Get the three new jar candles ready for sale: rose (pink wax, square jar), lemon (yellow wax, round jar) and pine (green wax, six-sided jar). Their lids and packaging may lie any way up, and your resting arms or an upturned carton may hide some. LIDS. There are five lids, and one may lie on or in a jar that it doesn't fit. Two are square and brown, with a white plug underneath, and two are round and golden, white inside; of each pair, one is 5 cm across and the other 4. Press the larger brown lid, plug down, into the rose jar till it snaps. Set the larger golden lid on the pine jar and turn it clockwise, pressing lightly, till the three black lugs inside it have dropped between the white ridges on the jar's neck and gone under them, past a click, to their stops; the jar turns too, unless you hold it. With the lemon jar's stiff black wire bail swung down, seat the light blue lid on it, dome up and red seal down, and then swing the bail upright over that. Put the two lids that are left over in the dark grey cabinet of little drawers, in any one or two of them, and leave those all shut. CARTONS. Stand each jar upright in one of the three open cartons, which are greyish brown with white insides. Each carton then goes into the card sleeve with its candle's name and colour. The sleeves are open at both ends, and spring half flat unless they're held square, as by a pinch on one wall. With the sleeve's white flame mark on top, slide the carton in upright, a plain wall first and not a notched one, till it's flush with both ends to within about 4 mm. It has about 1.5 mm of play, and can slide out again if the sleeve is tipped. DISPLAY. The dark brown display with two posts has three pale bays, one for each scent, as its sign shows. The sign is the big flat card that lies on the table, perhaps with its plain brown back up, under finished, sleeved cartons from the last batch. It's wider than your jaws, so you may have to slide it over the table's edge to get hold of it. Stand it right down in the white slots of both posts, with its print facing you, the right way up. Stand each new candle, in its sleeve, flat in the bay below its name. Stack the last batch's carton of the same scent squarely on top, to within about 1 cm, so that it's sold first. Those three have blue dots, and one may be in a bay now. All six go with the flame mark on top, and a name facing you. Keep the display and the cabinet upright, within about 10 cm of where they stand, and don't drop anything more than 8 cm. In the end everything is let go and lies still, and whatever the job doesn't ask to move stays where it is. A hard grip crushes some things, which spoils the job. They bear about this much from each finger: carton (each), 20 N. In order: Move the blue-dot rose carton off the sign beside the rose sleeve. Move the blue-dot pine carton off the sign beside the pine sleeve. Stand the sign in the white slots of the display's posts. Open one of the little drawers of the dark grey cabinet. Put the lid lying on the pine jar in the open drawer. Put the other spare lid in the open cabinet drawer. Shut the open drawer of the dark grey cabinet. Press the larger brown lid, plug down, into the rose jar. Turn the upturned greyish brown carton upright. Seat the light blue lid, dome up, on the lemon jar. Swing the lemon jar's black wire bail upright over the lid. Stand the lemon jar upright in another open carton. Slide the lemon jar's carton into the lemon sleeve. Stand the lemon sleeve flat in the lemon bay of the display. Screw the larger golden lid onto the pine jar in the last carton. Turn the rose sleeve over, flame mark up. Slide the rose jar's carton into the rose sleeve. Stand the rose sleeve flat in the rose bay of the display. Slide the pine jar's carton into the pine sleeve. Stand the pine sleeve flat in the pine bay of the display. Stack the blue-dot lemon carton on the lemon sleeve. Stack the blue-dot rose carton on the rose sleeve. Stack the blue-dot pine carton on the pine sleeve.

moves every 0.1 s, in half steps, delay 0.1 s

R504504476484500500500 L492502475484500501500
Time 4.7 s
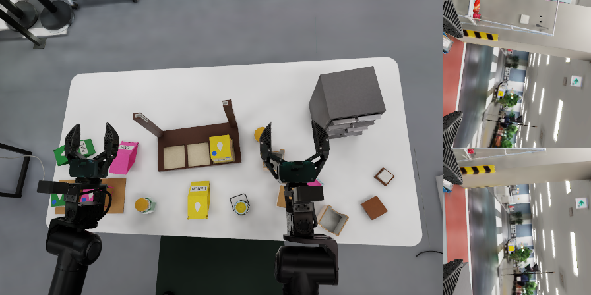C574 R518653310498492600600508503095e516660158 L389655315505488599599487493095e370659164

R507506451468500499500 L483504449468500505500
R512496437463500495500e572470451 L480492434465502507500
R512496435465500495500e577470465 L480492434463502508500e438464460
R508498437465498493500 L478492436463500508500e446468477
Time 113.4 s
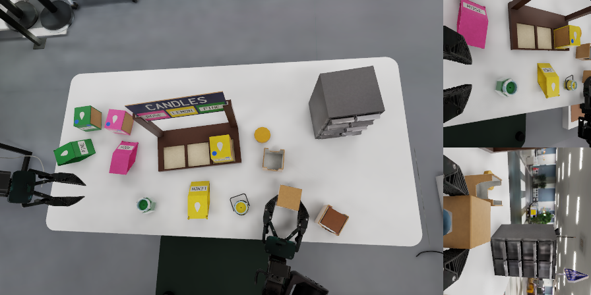C574 R519702263523508597597500477062e555642172 L373678264564577500500500400030e316593187

R500430496495492472500e550446479
R497436490493486448500e554436477
R504460482492484434500
R500478482491482427500
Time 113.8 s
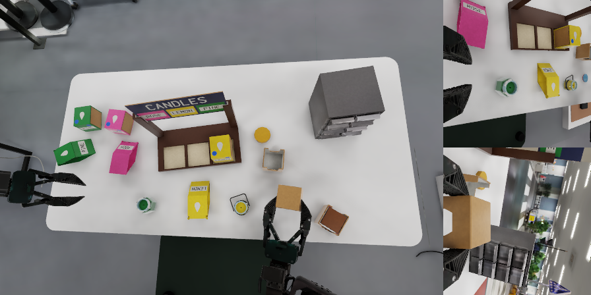C574 R519690262518506598595474484062e564632170 L373678264564577500500500400030e316593187

R498490482491482423500
R497492484495482424500
R496494482497484424500e511480487
R496498482499484422500e506490483
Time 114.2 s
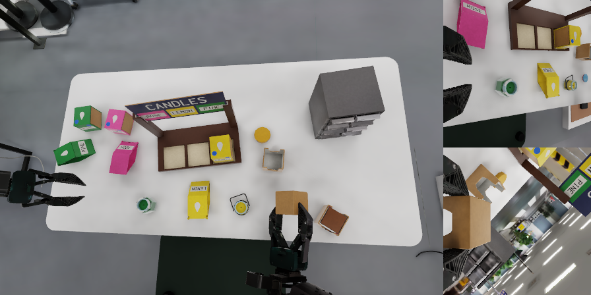C574 R518688259508503600567426497062e569624171 L373678264564577500500500400030e316593187

R500500480501484424500
R500500480501484424500
R496500480503486423500
R494498480507486423500
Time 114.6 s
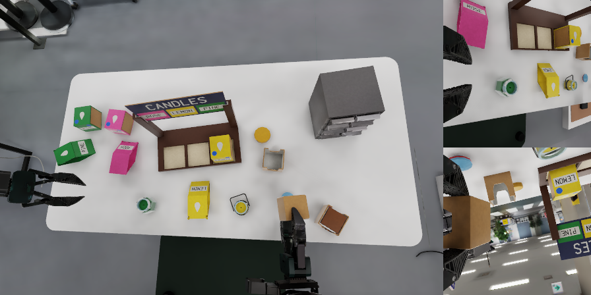C574 R518688256497501600516401501062e569624169 L373678264564577500500500400030e316593187

R492502481509486423500
R494506480509486423500
R494512478511488425500
R494518478515488424500e477536512
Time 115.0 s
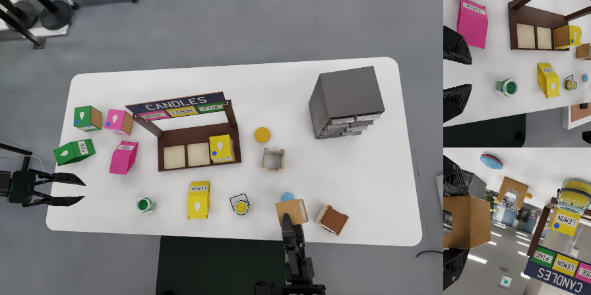C574 R518687252487498599460409493062e567628170 L373678264564577500500500400030e316593187

R492526479517486424500e471540495
R496532476519486420500
R499536472522486414500
R501540470527488405500e470532459
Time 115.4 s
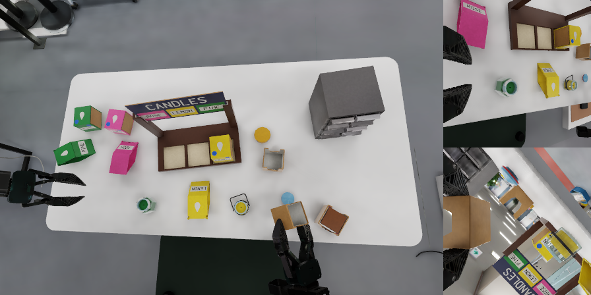C574 R516690250477495597425437480062e562634170 L373678264564577500500500400030e316593187

R503544470529488405500e469530451
R507554467529490405500e471526448
R517554472524496417500e476518454
R524546480518500436500e482512461
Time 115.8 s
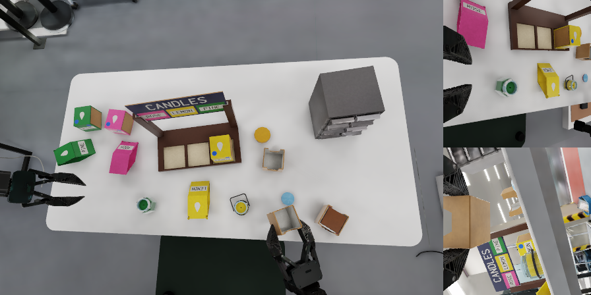C574 R512693247467492594409478466062e559638165 L373678264564577500500500400030e316593187

R527528489509502465500
R518508498503504490500
hold
hold
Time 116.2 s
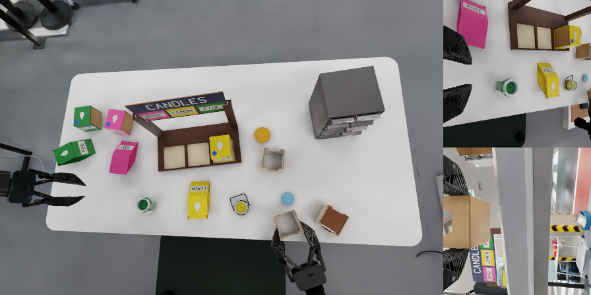C574 R515698245466494594406500465062e557640161 L373678264564577500500500400030e316593187

hold
hold
R500516500
R500528500
R498524500
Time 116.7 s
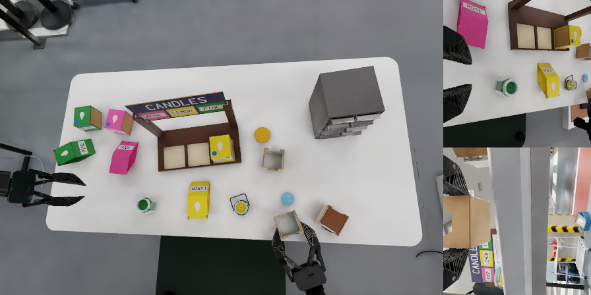C574 R516700245466494594406501466062e555641161 L373678264564577500500500400030e316593187

R498520502
R500516502
R498516500e477516490
R498514500e477516488
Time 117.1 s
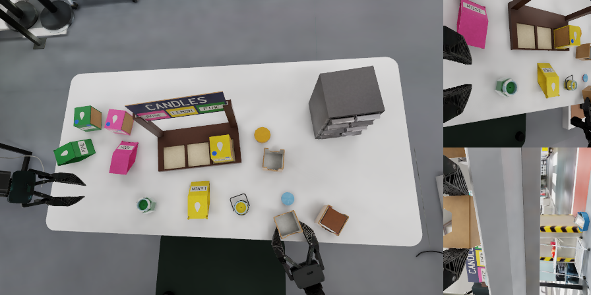C574 R516704245465494594406501465062e551645161 L373678264564577500500500400030e316593187

R502510500
R502510500
R500512500
R498510500
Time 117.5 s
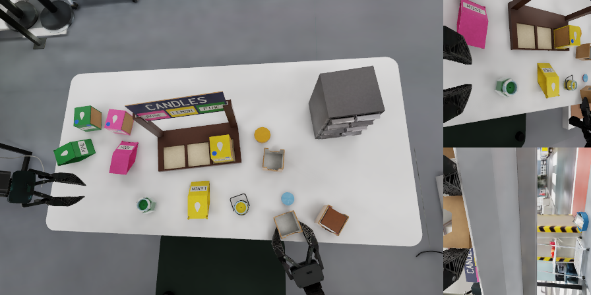C574 R516706245466494594406501466062e547648160 L373678264564577500500500400030e316593187

R498502502500500500517e491504489
R498498502500500500517e497500488
R502498500500502502514
R500500500500500500506
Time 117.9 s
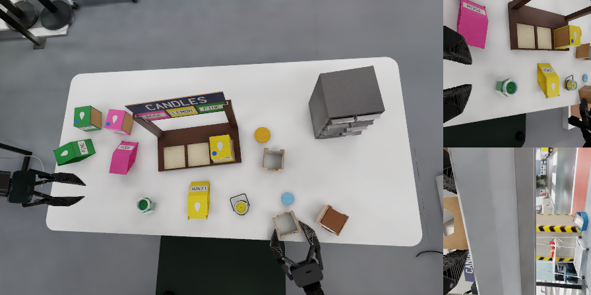C574 R516707245466494594406500466075e546649159 L373678264564577500500500400030e316593187

hold
hold
hold
hold
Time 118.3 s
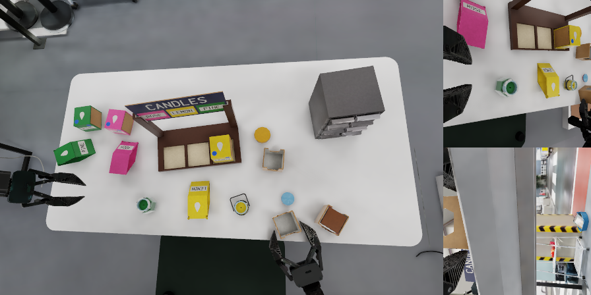C574 R515707245466494594406501466078e546648159 L373678264564577500500500400030e316593187

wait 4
R500484496
R501470494
R507448489
R507434487
R505432491489500511500
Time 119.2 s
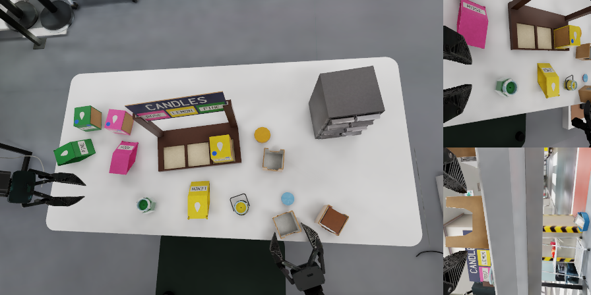C574 R516702244466494594406501466078e552643157 L373678264564577500500500400030e316593187

R504440498478500522500e570414491
R496452500461500536500e573400511
R494462505450502547500
R491466507446504549500
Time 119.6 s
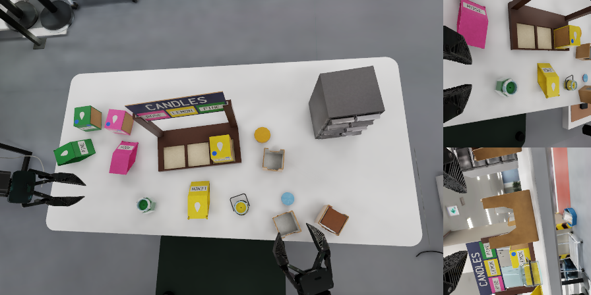C574 R518690245469507595407476471078e567624157 L373678264564577500500500400030e316593187

R489472507444508549500
R489476511446512549500
R491478513446516549500
R491480515448522547494
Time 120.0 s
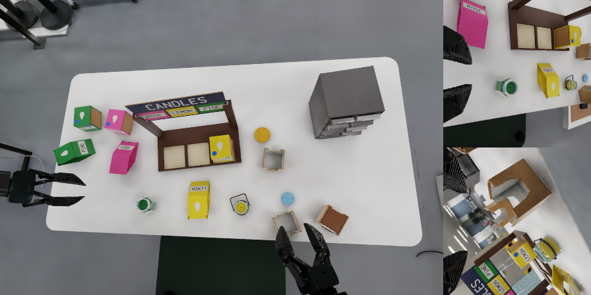C574 R518687247469530590419442492078e577605166 L373678264564577500500500400030e316593187

R492480517450526543494
R490482519452530541488
R490482523454532541488
R490482527455536538488
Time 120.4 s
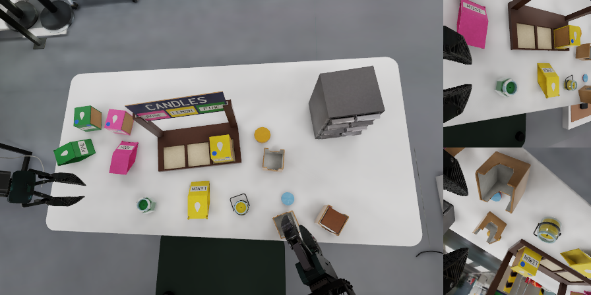C574 R518687248474558577449424540069e579583177 L373678264564577500500500400030e316593187

R495482531457540534488
R495482535459544532491
R497488534461546530494
R493492537462548526500
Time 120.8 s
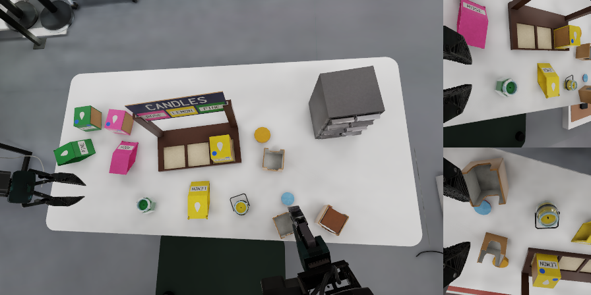C574 R519688250480578560486437577056e578576178 L373678264564577500500500400030e316593187

R495500537462552524500
R494502539464556519500
R495504537463558517500
R487506535465560515500
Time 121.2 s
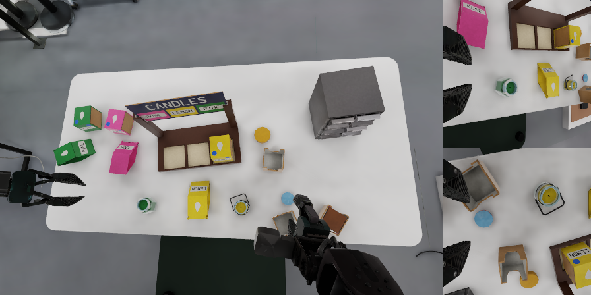C574 R520690253487591539527465590055e578592180 L373678264564577500500500400030e316593187

R491510537467562511500
R483518536467562509500
R485526534466564505500
R505532528464568497500e451498619
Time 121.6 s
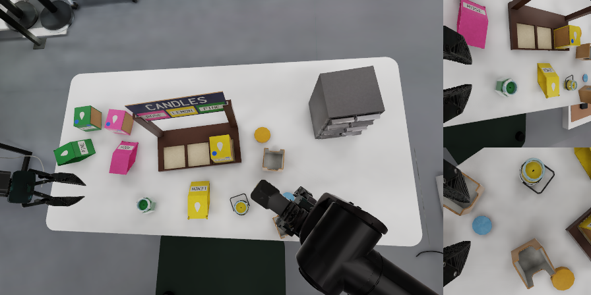C574 R518695256493597521561488578055e570616194 L373678264564577500500500400030e316593187

R507534528459574494500e449494615
R505528528465566493500e455488597
R508522525471554493500e463482578
R514512521483532494500e478486546
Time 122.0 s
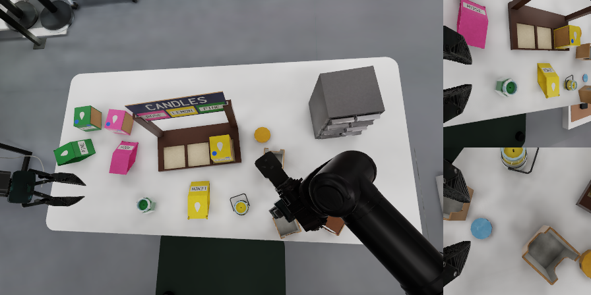C574 R517700259498600504584500555055e564615207 L373678264564577500500500400030e316593187

R511504511496508496500
hold
hold
hold
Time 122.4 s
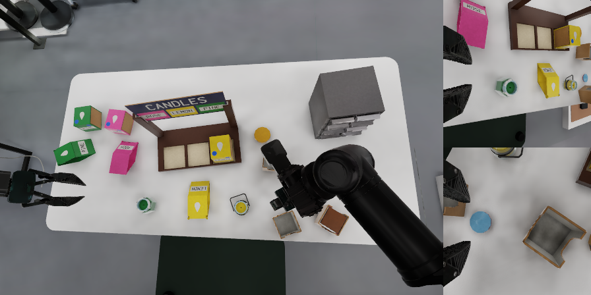C574 R519701261500600500588500547055e562614212 L373678264564577500500500400030e316593187

R498520500
R500536502
R498534498
R498528498e499494506
R498524500e501488508
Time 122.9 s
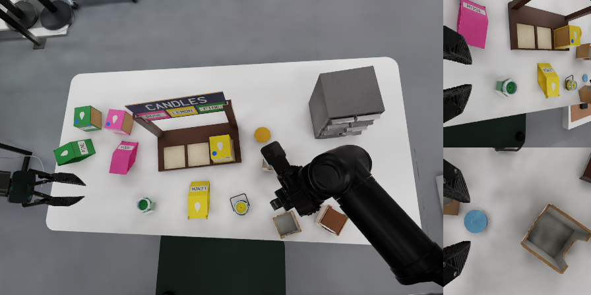C574 R519707261500600500588500547055e561616212 L373678264564577500500500400030e316593187

R506520499
R504514500
R500514500
R498514500
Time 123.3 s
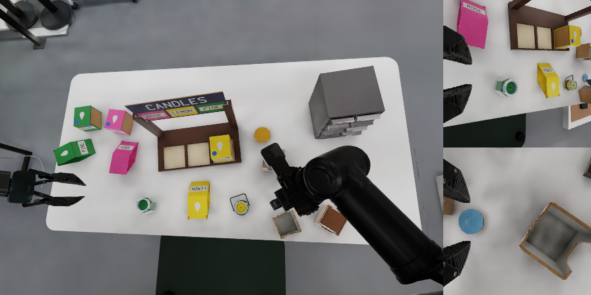C574 R519710261500600500588500548055e561615212 L373678264564577500500500400030e316593187

R498516498e501488508
R500516498e501486508
R506510501
R502506500500500498460
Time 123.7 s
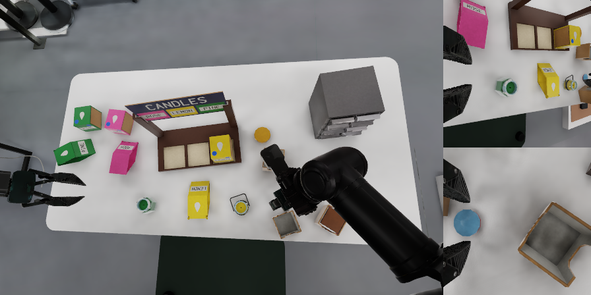C574 R519713261500600500588500548055e561614213 L373678264564577500500500400030e316593187

R500502500500502500460
R498500500500500500460
R500500502500500500463
R500500500500500500463
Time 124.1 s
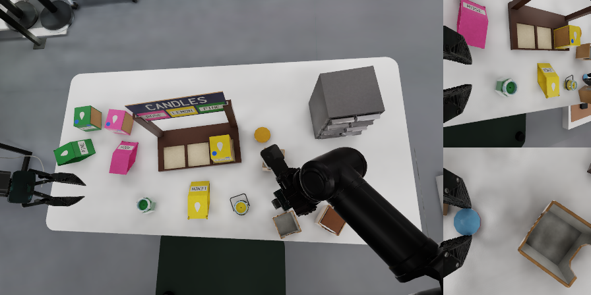C574 R519714261500600500588500547038e561614213 L373678264564577500500500400030e316593187

R500500500500500500463
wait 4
R500484500
R500468500
R491446507502500502490
R481434512
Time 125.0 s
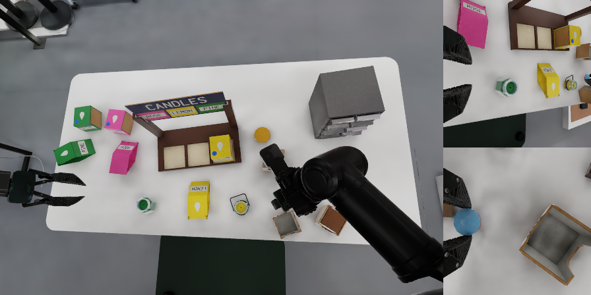C574 R518711260500600499588500547038e561613213 L373678264564577500500500400030e316593187

R440436522509500507490
R404446527511500511490e488482523
R379452515509502513490e479492530
R378454507507504511490
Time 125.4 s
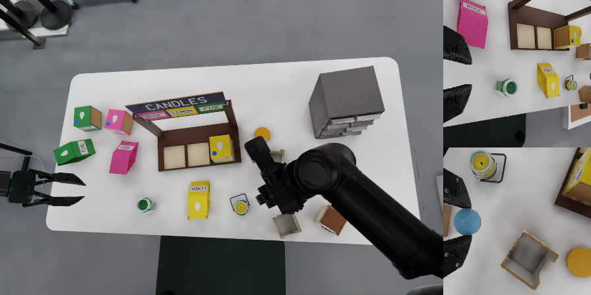C574 R504698264494600504589503546038e560610217 L373678264564577500500500400030e316593187

R389450474498512502490
R403444449491520493490
R447468445489518489490
R484494453491514487490
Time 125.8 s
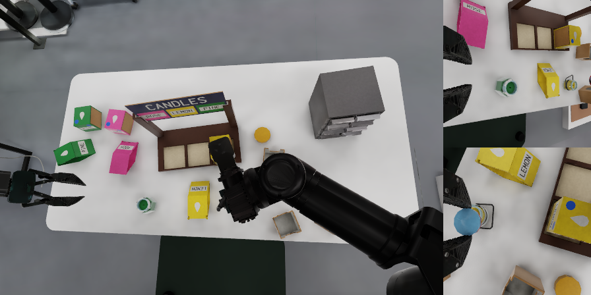C574 R484688258496600503593503536038e556609222 L373678264564577500500500400030e316593187

R504510476495508492490e499478508
R497514488e501472510
R506506503
R504502502
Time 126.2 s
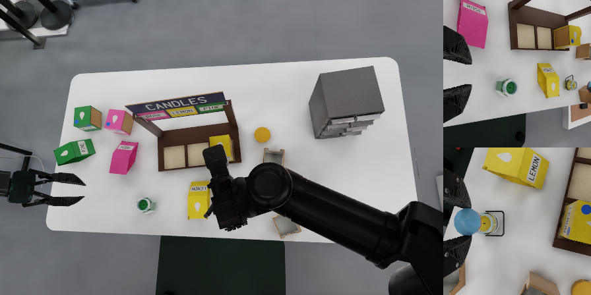C574 R483689254500600499595501531038e555607224 L373678264564577500500500400030e316593187

hold
hold
R502518500
R504534498
R503544494
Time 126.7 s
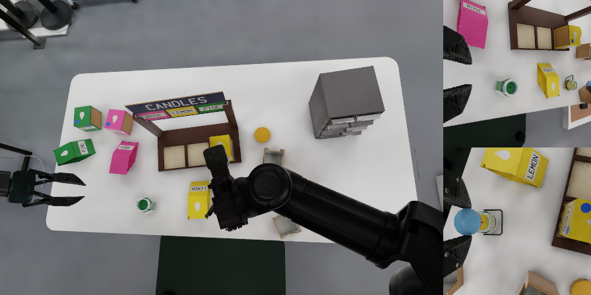C574 R483691254500600500595500531038e555607224 L373678264564577500500500400030e316593187

R500542496e491504507
R498536496e491500509
R502520500
R500516500
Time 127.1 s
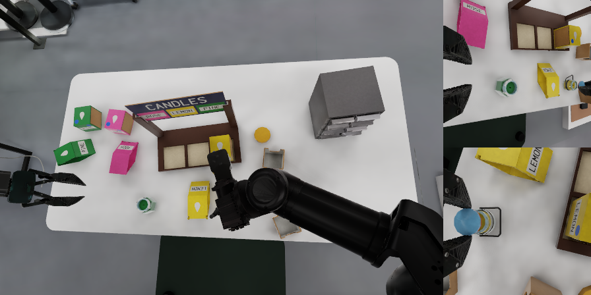C574 R484699253500600500595500531038e554608224 L373678264564577500500500400030e316593187

R498516500
R498518498
R500516500
R500514500
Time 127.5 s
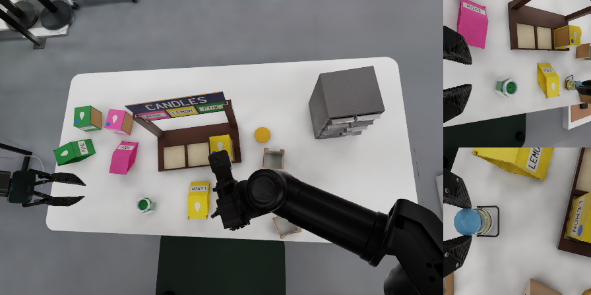C574 R484701254500600500595500531038e554609224 L373678264564577500500500400030e316593187

R500514498
R498512496
R498512498e495496507
R498508500500500498514e495494507
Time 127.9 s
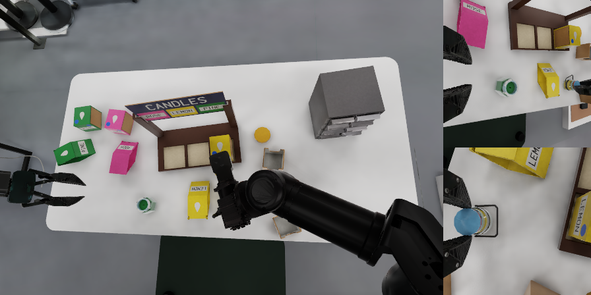C574 R484704254500600500595500531038e553610225 L373678264564577500500500400030e316593187

R500502502500500498513
R500500500500500500511
R500500500500500500505
hold
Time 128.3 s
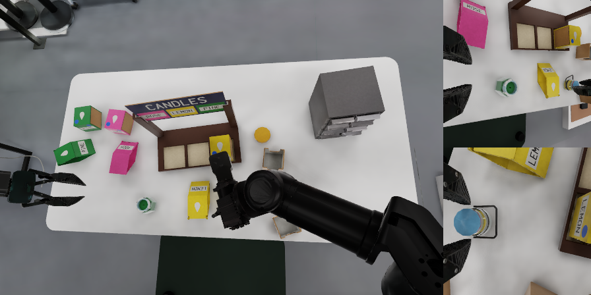C574 R484704254500600500595500531049e552609225 L373678264564577500500500400030e316593187

hold
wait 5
R500502500486500495516
R498502502473498490516
R497502512469498489512
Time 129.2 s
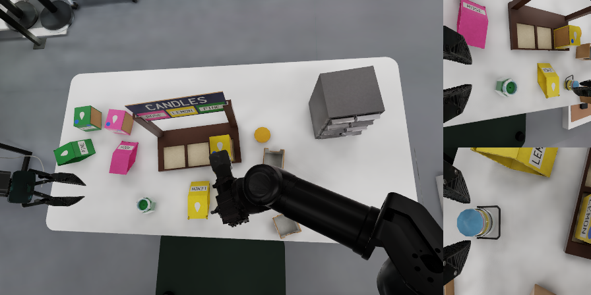C574 R484705252502600492595500531057e549609228 L373678264564577500500500400030e316593187

R499504512469500489505
R501506512471500489500
R501506510473500488500
R501510510477500490500e413494538
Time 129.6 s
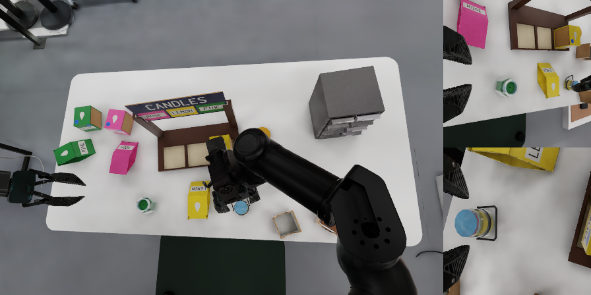C574 R483705253509595470595501532065e535609237 L373678264564577500500500400030e316593187

R501516508481500492500e412498530
R507518509489498493500
R505522506495498494500
R502520500
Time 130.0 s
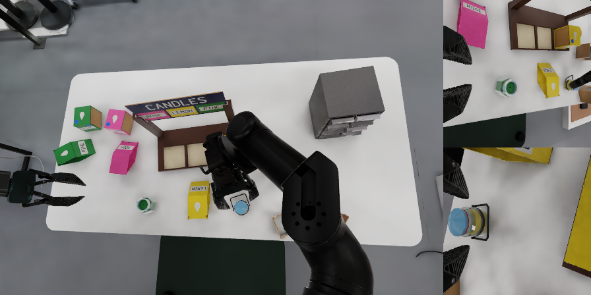C574 R483707255513590459595500532065e521609242 L373678264564577500500500400030e316593187

R498518496
R500516498
R498516498
R498514498
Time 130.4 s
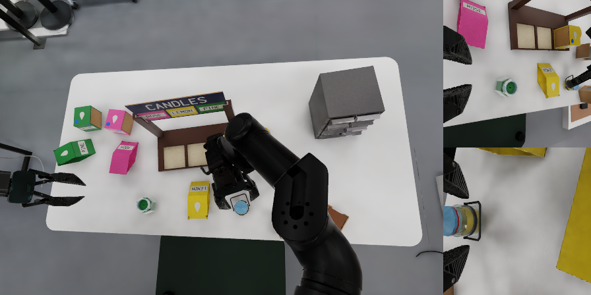C574 R484711255515590459595499532065e518612242 L373678264564577500500500400030e316593187

R498510498
R498504498498500502460
R498502500498500502460
R498502500500500500460
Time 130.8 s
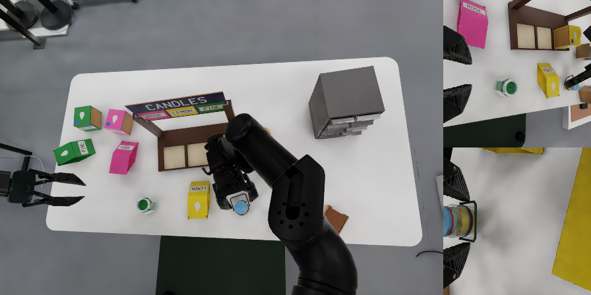C574 R484713255514590458595500532058e516614242 L373678264564577500500500400030e316593187

R500502500500500500460
R500500498500500500460
R500500498500500500460
hold
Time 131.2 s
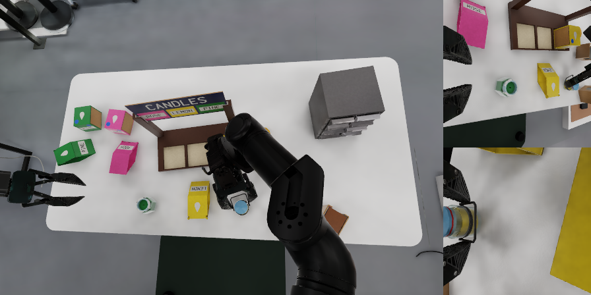C574 R483713255514590458595500532053e516614242 L373678264564577500500500400030e316593187

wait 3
R500504500
R500506500
R500506500
R500506500
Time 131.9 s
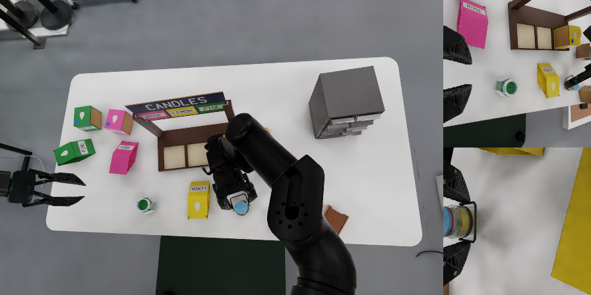C574 R483713255514590458595501532053e517614242 L373678264564577500500500400030e316593187

R498504502516500504490
R498504504531500509490
R500498500535502513490
R500496500535500513490
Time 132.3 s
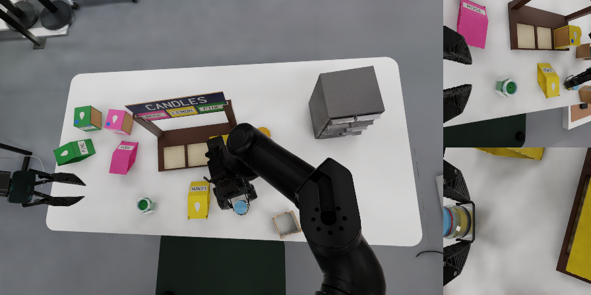C574 R483713256510595471595499532054e529612239 L373678264564577500500500400030e316593187

R500496498536500515490
R500496496536500515490
R500496496535500513490
R499498494535500513490
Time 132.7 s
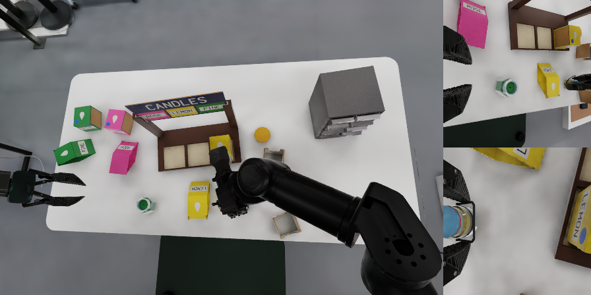C574 R483713257501600498595500532053e547611230 L373678264564577500500500400030e316593187

R499500492519500508490
R501500490
R499502494
R499502494
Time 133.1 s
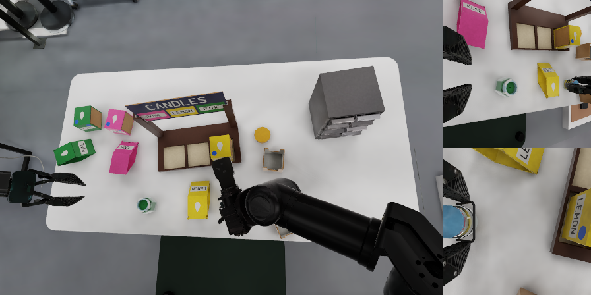C574 R483712257497599510595500532053e554612222 L373678264564577500500500400030e316593187

R499502494
R499502494
R499502494
R500502496
R500502496
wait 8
R500500498514500505490
R500498498529500509490
R502498496533502513490
R502498496533500513490
R503498494535500513490
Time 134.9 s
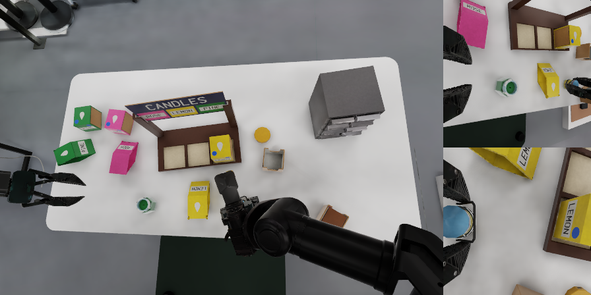C574 R482711257490595530595500533053e561613214 L373678264564577500500500400030e316593187

R503500492533502511490
R503500490531502511490
R501500492533502513490
R503500490533502513490
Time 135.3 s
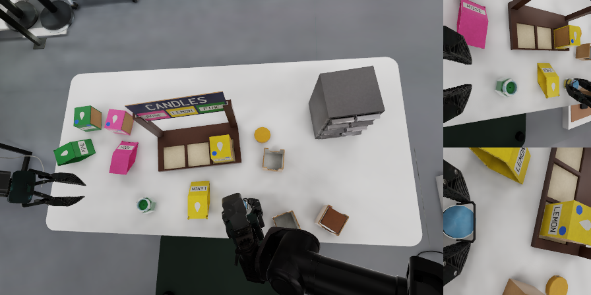C574 R482710258482582554595499533053e566615203 L373678264564577500500500400030e316593187

R503502490533500511490
R503504492531500511490
R507504493531502511490
R507504493533502511490e492538463
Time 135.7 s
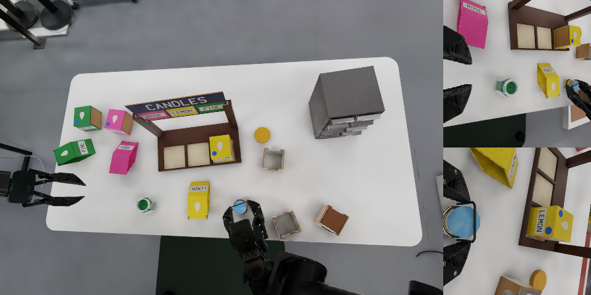C574 R482709258475564573594500533053e568620195 L373678264564577500500500400030e316593187

R505506493533502511490e485546467
R503508494533502513490
R504506496533500513490
R504508496519500506490
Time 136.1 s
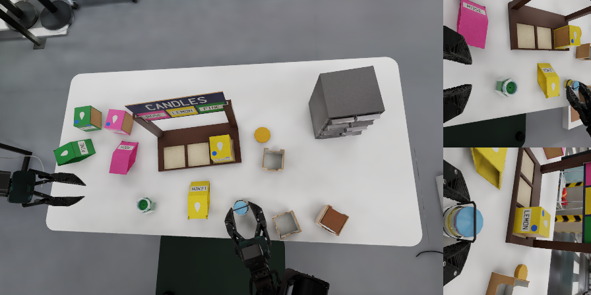C574 R482708257470541586595501532053e565627189 L373678264564577500500500400030e316593187

R504512498
R504512500
R504512498
R504512498
